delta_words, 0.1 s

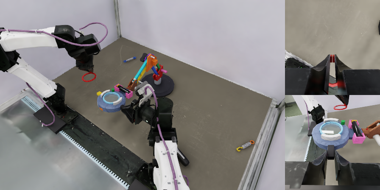R -70 582 473, -78 6 63, 63 16 76, 16. L -258 587 727, 6 77 64, 100 -3 -6, 10. Camera 776, 0 73 68, 100 1 0

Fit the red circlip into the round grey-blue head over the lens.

R right 0 tipaway 0 close 16 L right 17 up 30 near 30 tipaway 1 cw 4 tipleft 2 close 10
